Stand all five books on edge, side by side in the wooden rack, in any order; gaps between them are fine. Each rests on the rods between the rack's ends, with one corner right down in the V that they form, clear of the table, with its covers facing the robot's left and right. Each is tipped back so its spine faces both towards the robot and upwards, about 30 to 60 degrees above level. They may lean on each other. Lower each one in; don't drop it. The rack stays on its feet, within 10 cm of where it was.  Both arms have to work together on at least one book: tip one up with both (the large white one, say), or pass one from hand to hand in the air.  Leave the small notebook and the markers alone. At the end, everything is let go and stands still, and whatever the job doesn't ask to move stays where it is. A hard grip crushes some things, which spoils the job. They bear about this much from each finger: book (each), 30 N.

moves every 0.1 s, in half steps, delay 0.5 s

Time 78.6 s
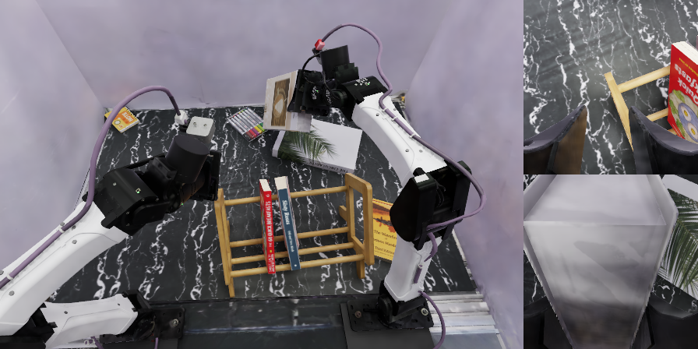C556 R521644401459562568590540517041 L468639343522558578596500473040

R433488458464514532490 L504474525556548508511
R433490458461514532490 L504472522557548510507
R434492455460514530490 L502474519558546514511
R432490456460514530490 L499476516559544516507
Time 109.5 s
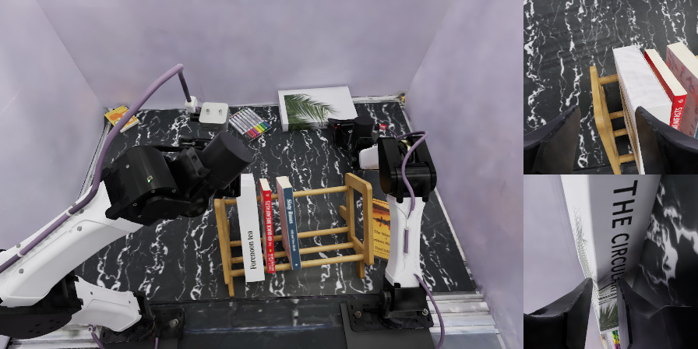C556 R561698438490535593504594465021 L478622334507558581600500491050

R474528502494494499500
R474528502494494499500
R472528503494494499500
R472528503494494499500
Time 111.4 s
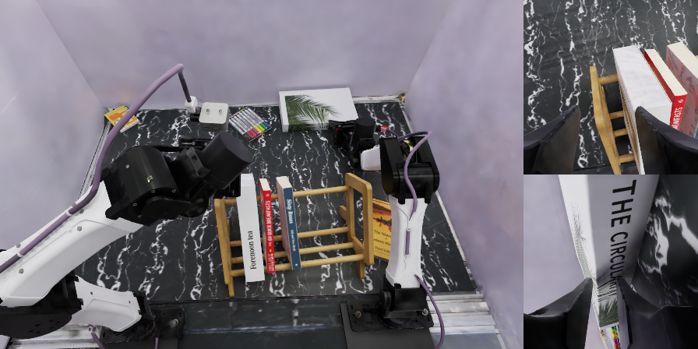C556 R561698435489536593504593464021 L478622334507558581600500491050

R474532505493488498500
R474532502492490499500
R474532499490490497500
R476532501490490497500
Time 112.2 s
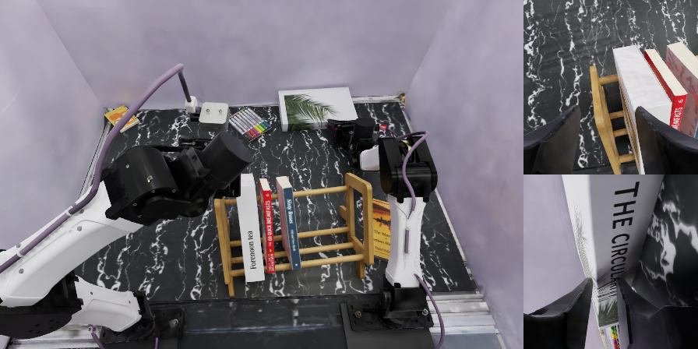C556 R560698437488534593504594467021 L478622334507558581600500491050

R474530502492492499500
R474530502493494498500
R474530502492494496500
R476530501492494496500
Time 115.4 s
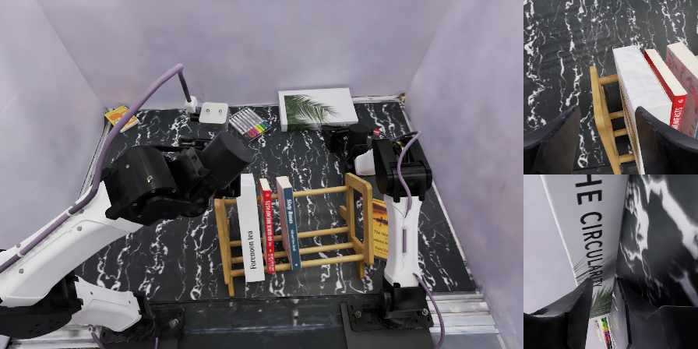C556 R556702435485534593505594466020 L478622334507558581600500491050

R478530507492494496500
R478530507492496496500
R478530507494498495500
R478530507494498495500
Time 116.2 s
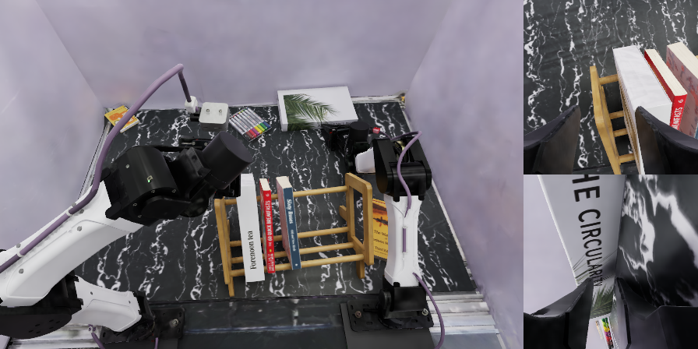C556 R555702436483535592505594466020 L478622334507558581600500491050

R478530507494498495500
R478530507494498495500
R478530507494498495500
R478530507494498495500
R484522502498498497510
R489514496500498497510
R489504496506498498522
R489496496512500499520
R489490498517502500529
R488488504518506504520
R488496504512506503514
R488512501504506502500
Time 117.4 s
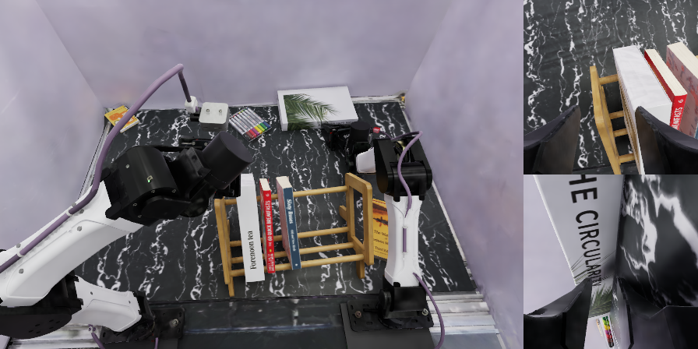C556 R555701436481533592505594467026 L478622334507558581600500491050

R488518501498506501500
R488520501497506500500
R488520501496506501500
R488520501496506501500
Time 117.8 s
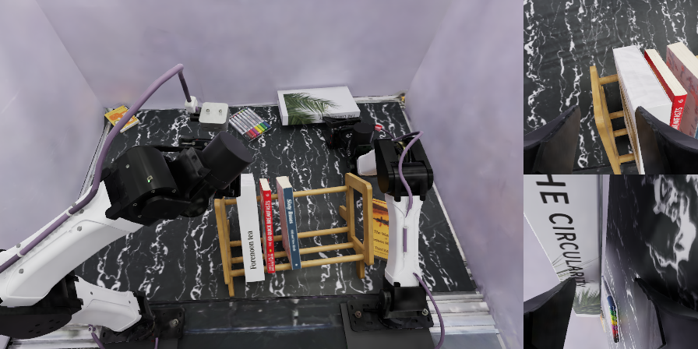C556 R555696436479523595505597478054 L478622334507558581600500491050

R490520500496506501500
R488520501496506501500
R488520501496506501500
R488520501496506501500
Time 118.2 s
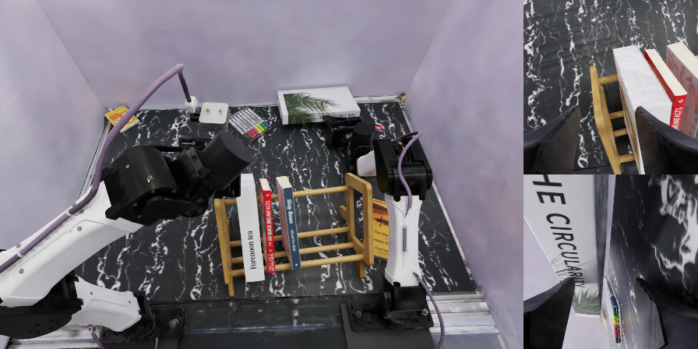C556 R555696436479522595505598479054 L478622334507558581600500491050

R488520501496506501500
R488520501496506501500
R488520501496506501500
R487494512508506504495
R485470524522506509495
R484444529532506509494
R485416534539506508500
R485400536542506509500
R486384541543506508500
R484388545535506506512
R486420538515504504512
R483458518491500502517
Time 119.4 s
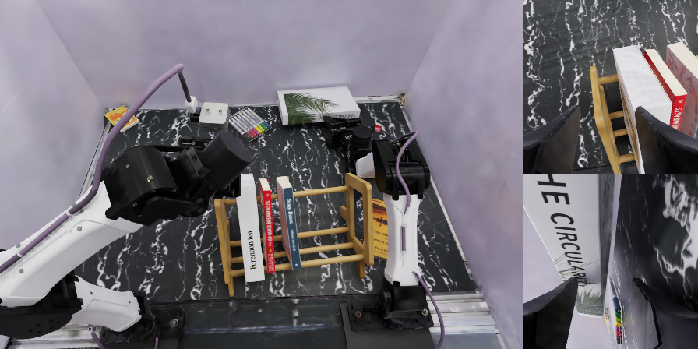C556 R555696436479515597503599486047 L478622334507558581600500491050

R483474510473498500508
R482474506462496499512
R479452506459496498507
R479442508459494498500
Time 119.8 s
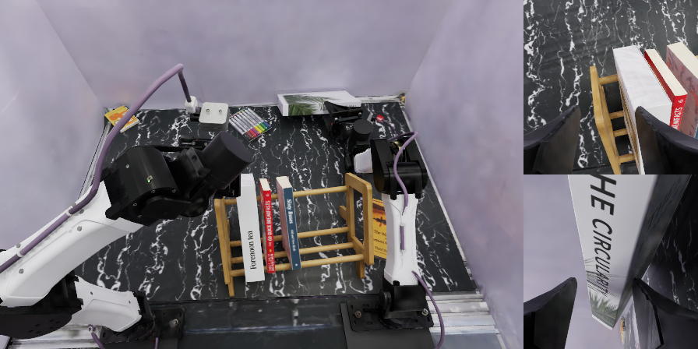C556 R555682443483498598501600502058 L478622334507558581600500491050

R479454508456494498500
R479484506457494500494
R478512501459494498494
R477524500467494500489
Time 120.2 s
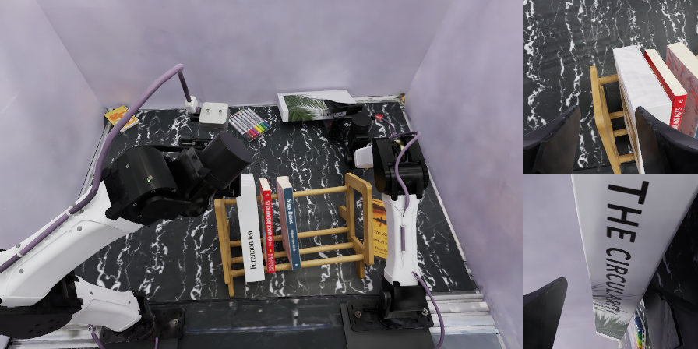C556 R556686445484517597502598483072 L478622334507558581600500491050

R478526501476494501493
R478530501483494500495
R478536501486494501500
R477532500488494501500
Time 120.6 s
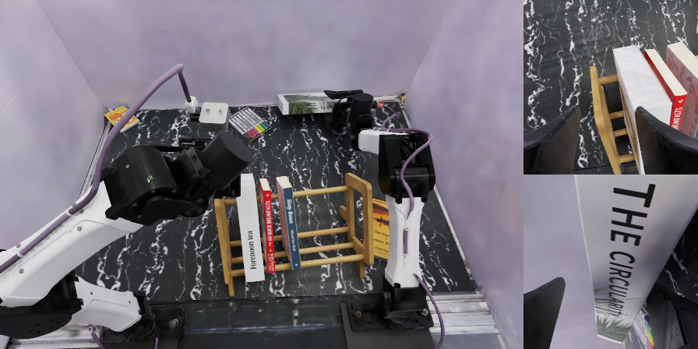C556 R556683448484535592503593465067 L478622334507558581600500491050

R477520502491494502495
R476510505494494502495
R478508507496494501500
R476508505496494501500
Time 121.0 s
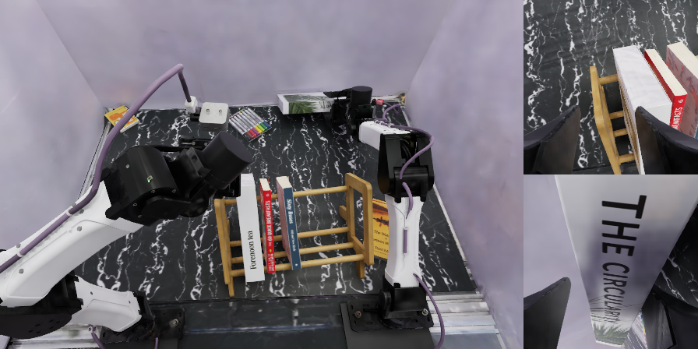C556 R556686449485544588503590456061 L478622334507558581600500491050

R477506502498494501491
R477504500498494501491
R476498498501494502482
R477494500501494502482
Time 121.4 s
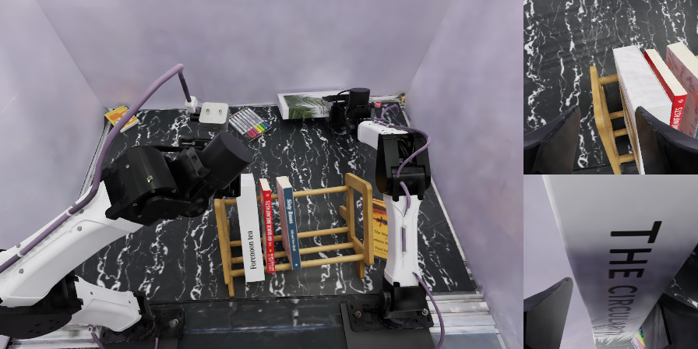C556 R556689450485548586503587452057 L478622334507558581600500491050

R477492500503494500482
R476498498502494499482
R479498498502494499491
R479498498500494500491
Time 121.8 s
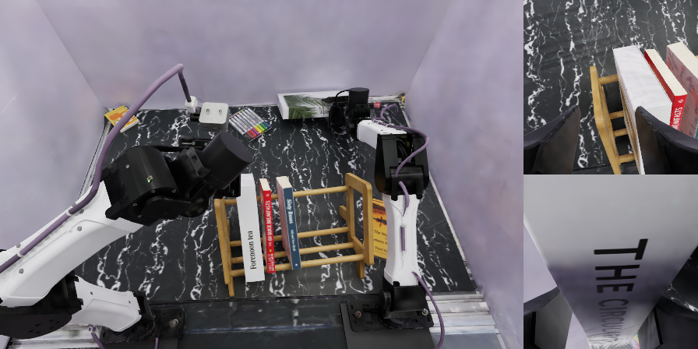C556 R556691450485550585503586450046 L478622334507558581600500491050

R479498498500494500491
R482498499
R483500498
R483500498
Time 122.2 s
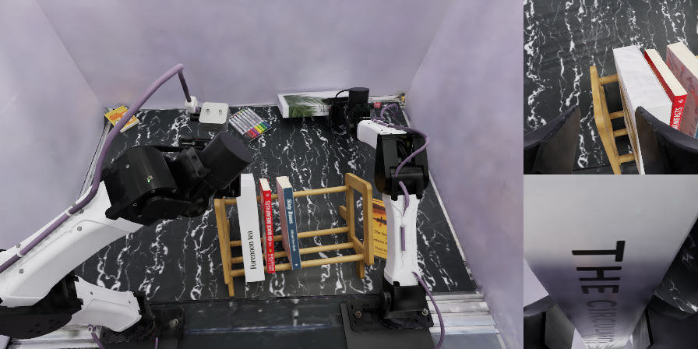C556 R555690450485550586503587450040 L478622334507558581600500491050

R484500499
R486500498
R486500498
R487500500
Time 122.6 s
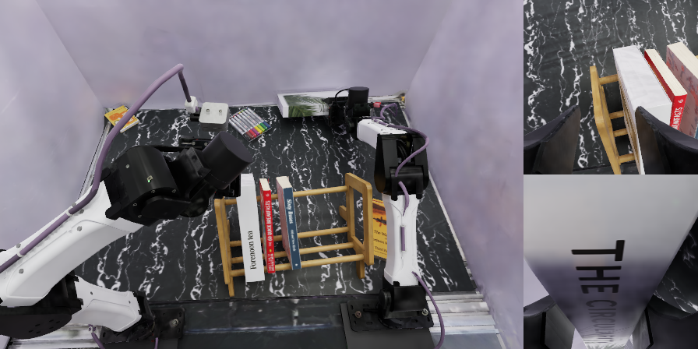C556 R555690450485550585503586450040 L478622334507558581600500491050

R489500498
R489500498
R489500498
R489500498
R490500500
R492500499
R492500499
R492500499
R492500499
R492500499
R492500499
R492500499
R492500499
R492500499
R494500499
R494500499
R494500499
R494500499
R494476489
R494452479
R496420461
R497386442
R501352424503496490490
R532372443504504492490
R564364449506510485490
R573372447507512472490
R571378431503510460490
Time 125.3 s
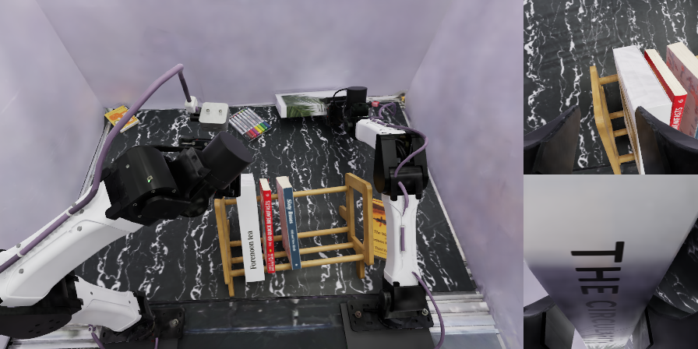C556 R549687447481550584506587450040 L478622334507558581600500491050

R564366419505508454490
R559358416507506450490
R551362409508504447490
R552372406508506447490
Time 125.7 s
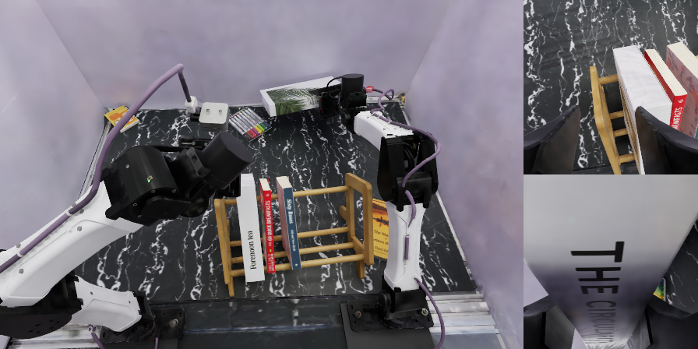C556 R542668439475547585517588456040 L478622334507558581600500491050

R555374404509506446490
R557372400509506446490
R566398428507512460490
R567398422510512460490
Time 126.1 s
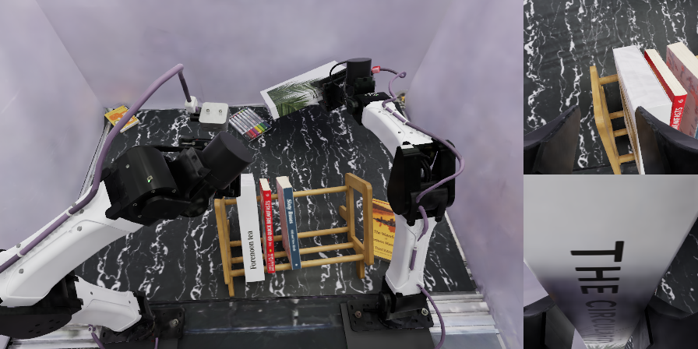C556 R540650428477548585540584463040 L478622334507558581600500491050

R568404414509512458490
R567402392507508452490
R566408415508512464490
R569398408512510463490
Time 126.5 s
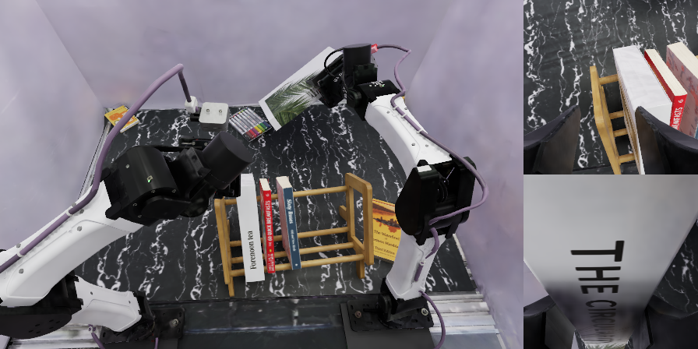C556 R535635415479549585562573473040 L478622334507558581600500491050

R575404401510512460490
R575408383510508453490
R573412380509508456490
R579418385510510460490
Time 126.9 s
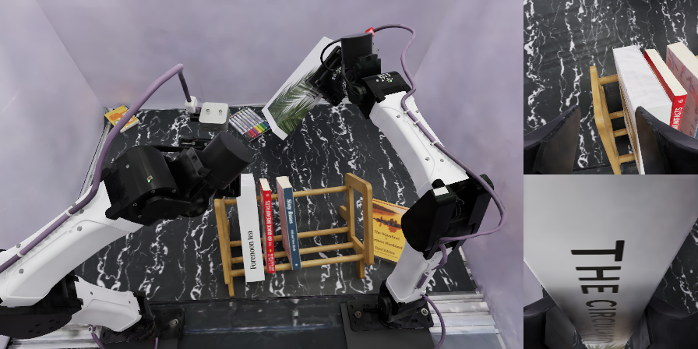C556 R533624403480549585577561483040 L478622334507558581600500491050

R586430398510512463490
R585454431506518471490
R584462432504518472490
R584464429504518472490
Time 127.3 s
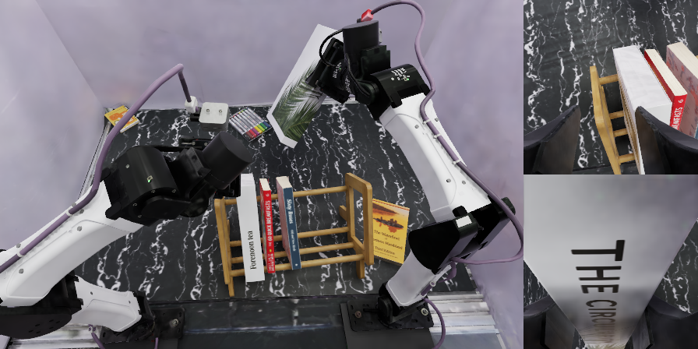C556 R532612389480548586589546495040 L478622334507558581600500491050

R583456415507514470490
R583454427508516477490
R589450423510516477490
R592456426510518477490
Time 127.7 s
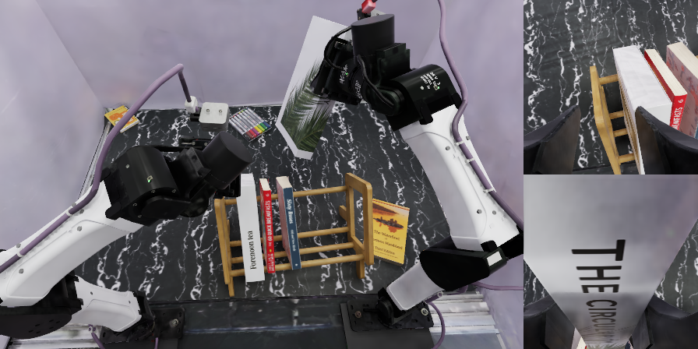C556 R533603376480546587594533504040 L478622334507558581600500491050

R588466424508516474490
R585470431508516477490
R587478442507520482490
R585490453506522485490
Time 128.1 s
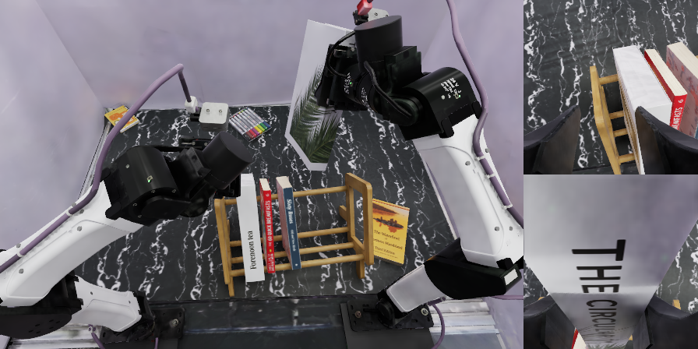C556 R534598366479546586597521512040 L478622334507558581600500491050

R582498459505524486490
R576504468504524489490
R572510476503526490490
R568514484501528492490
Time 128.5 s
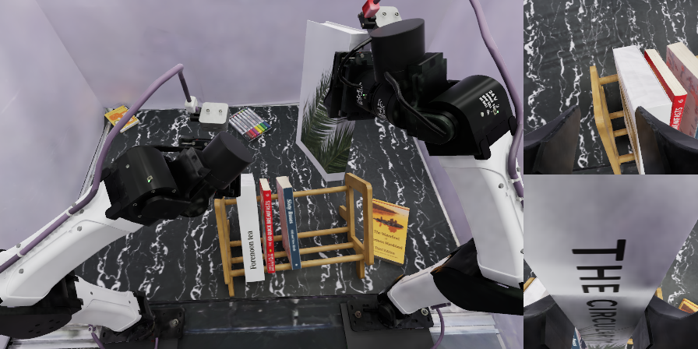C556 R536593355478545587597510520040 L478622334507558581600500491050

R566514488500528493490
R565512486500526493490
R568512487501526494490
R566510491501528494490
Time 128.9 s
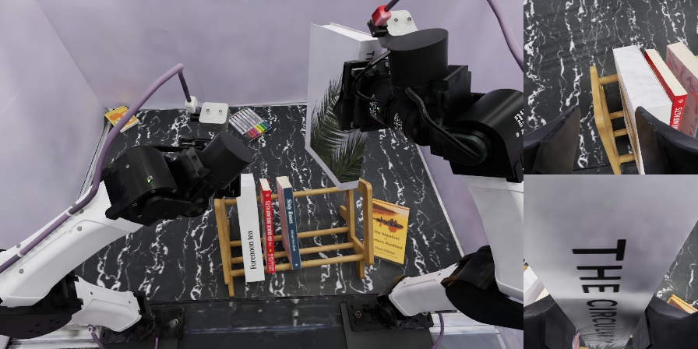C556 R539592349477543587597505523040 L478622334507558581600500491050

R564508495502528496490
R563504500502530496490
R561506504500528497490
R561506504502528499490
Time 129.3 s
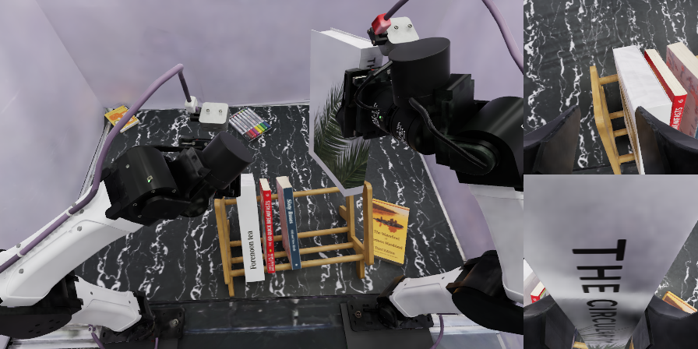C556 R539593347477544587597502524040 L478622334507558581600500491050

R560506503502528499490
R554504502502526499490
R542500503503522500490
R525500506501516502490
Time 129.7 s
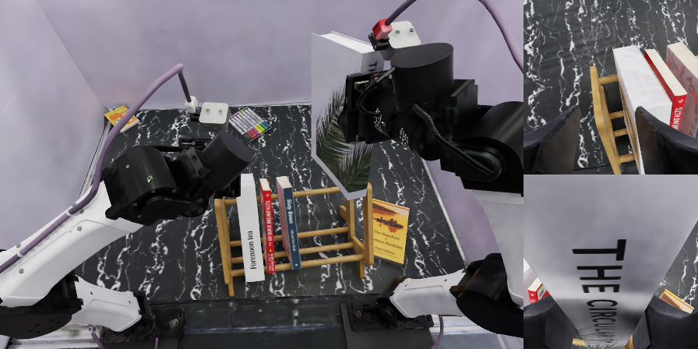C556 R540593345477544587597501525040 L478622334507558581600500491050

R509504506498510501490
R501504504
R495504504
R492502503
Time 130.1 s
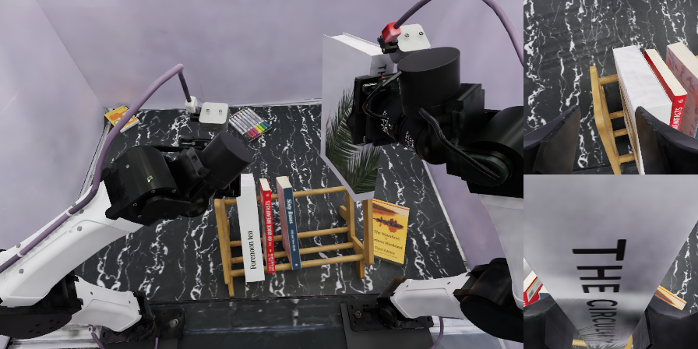C556 R546593345485543589598499517040 L478622334507558581600500491050

R494500502
R496498501
R497496500
R498492497
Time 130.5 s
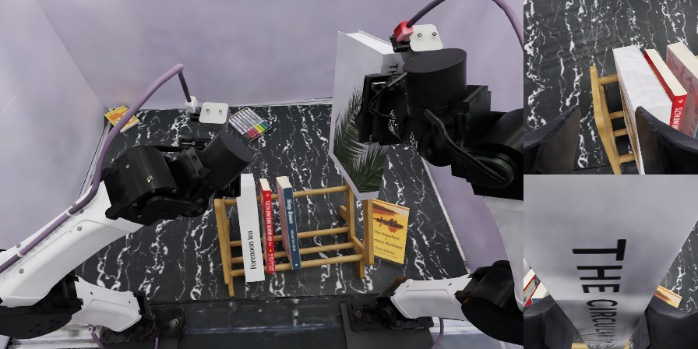C556 R548593345489543590599500512040 L478622334507558581600500491050

R498492497
R499492498
R500496500
hold
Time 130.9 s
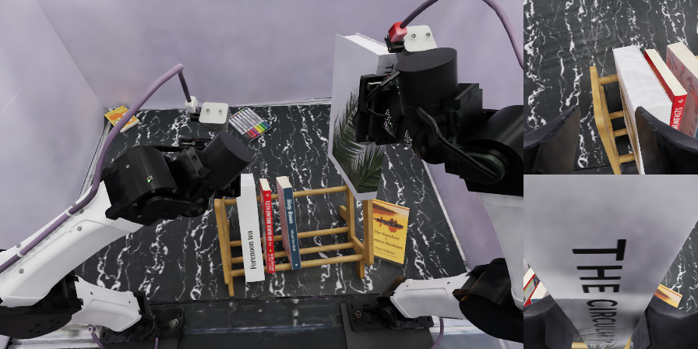C556 R547595346490544589599499512040 L478622334507558581600500491050

hold
hold
R499528486494498499490
R501554472489498498490
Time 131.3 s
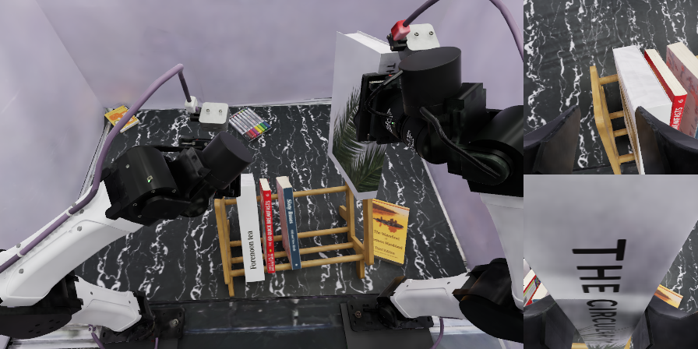C556 R547594346489543589599500512040 L478622334507558581600500491050

R504580459483498498490
R505584454483500500490
R505584454484502502490
R505584456484504502490
R507588460483506500490
R510590463482506499490
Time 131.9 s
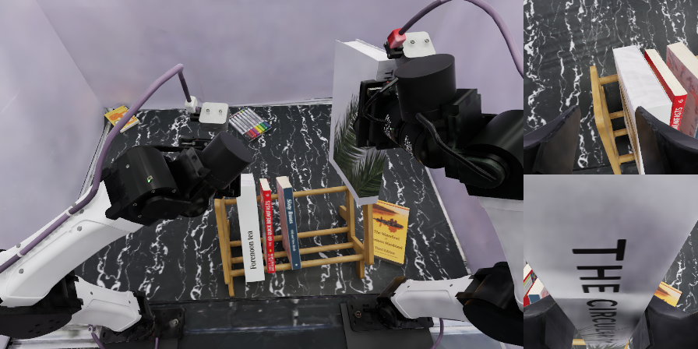C556 R548600343489548587599498513040 L478622334507558581600500491050

R512590466483508498490
R511596474479506496490
R508598484476506495490
R505590494476506495490
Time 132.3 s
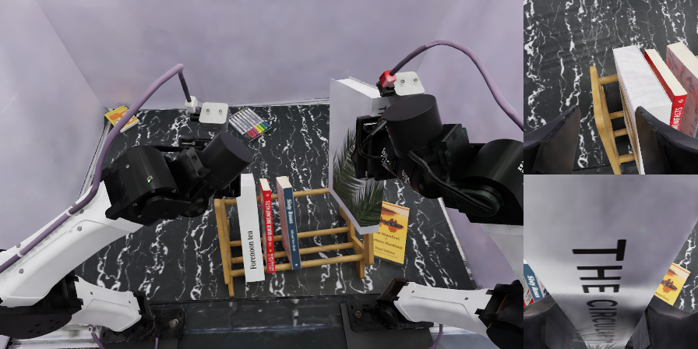C556 R548612335487555582599500516040 L478622334507558581600500491050

R498588504476504498490
R494580509477502500490
R493576510478500501490
R492552509486498501490
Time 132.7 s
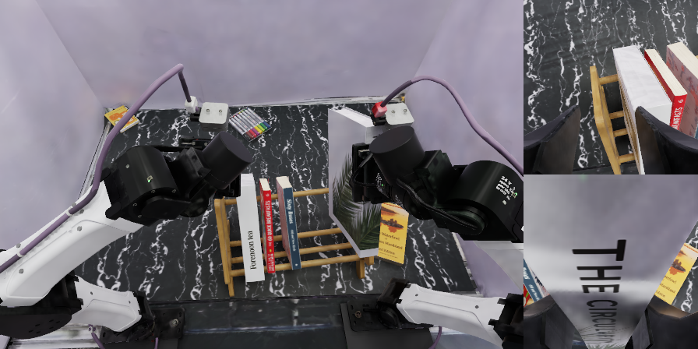C556 R549625330489563577599499515040 L478622334507558581600500491050

R489546506490496500490
R491544504492494499490
R495548504493496498490
R500542503493496498490
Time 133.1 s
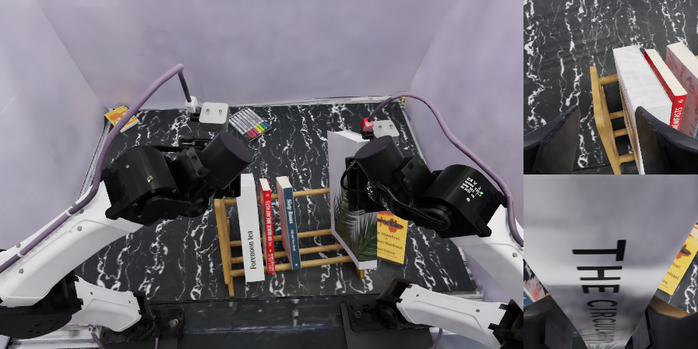C556 R550637331493572569599499511040 L478622334507558581600500491050

R501534502
R503528500
R502528499
R503530498
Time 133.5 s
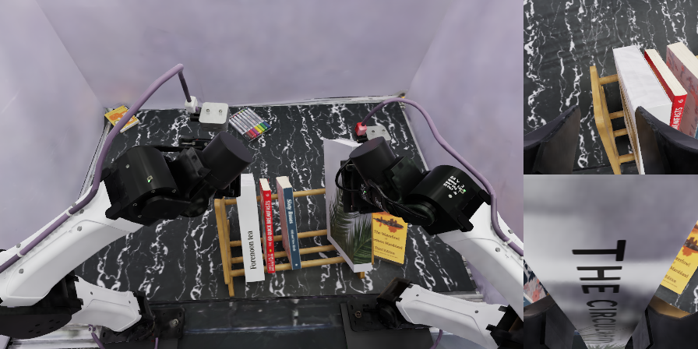C556 R549643332492575565599501511040 L478622334507558581600500491050

R503530498
R503526498
R505522496
R506520495496498495490
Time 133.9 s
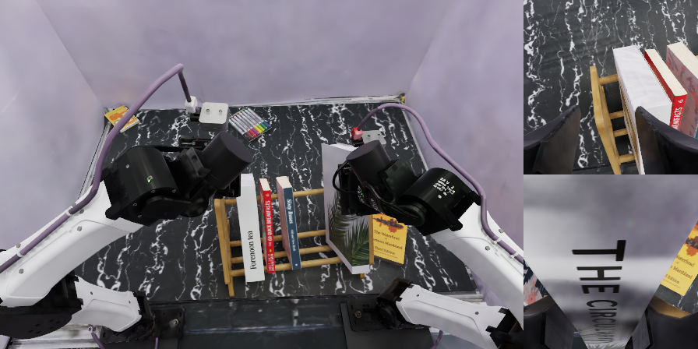C556 R549646332491576564599501512040 L478622334507558581600500491050

R505520494496498495490
R505520494495498494490
R505520494495498494490
R508518494495498494490
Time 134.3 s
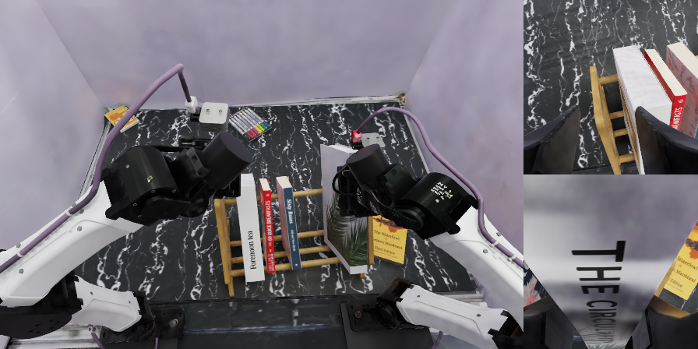C556 R548647332490575565599502512040 L478622334507558581600500491050

R510516493495500494490
R508516491495500494490
R507516492494500495490
R508514491492500493490
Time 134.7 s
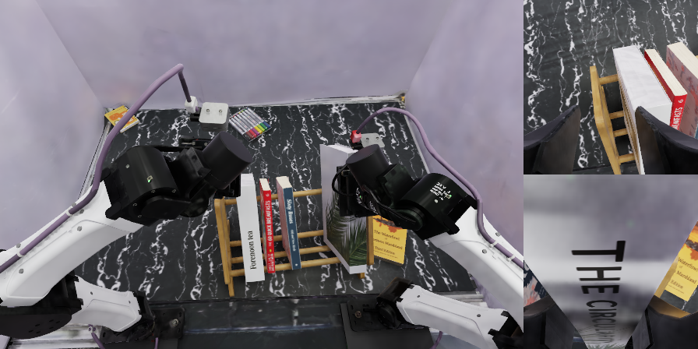C556 R548648333490575566599502512040 L478622334507558581600500491050

R510514493492500493490
R508514491492500493490
R507510490494500495490
R508510491495500496490
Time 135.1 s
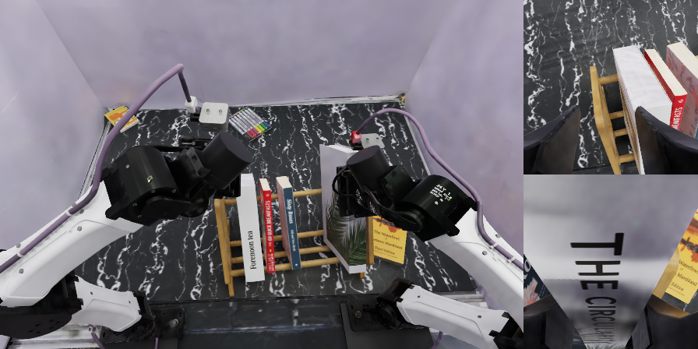C556 R548648333490574567599503513040 L478622334507558581600500491050

R507508492
R507508492
R507508492
R507508492
R507508492
R505508494
R505508494
R505508494
R505508494
R505508494
R505508494
R505508494496500495515
R505508494496500495515
R505484494496500495514
R486434515510500507500
R482396516518500511500
R483366520531500512500
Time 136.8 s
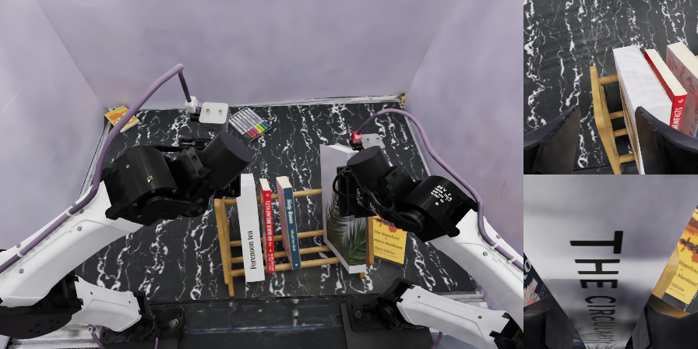C556 R548648333490574566599503513041 L478622334507558581600500491050

R480334527549500518500
R480358530547502520500
R484352532551504522500
R510362530542510519500
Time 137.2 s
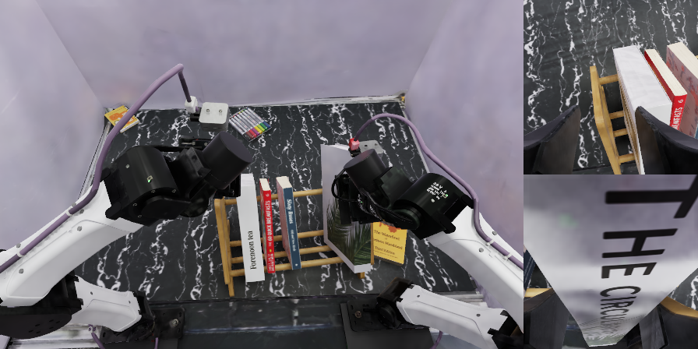C556 R552650328497582557599494513054 L478622334507558581600500491050

R532350529540510520500
R548398524528516517496
R558458517514518512500
R549502506504514509500
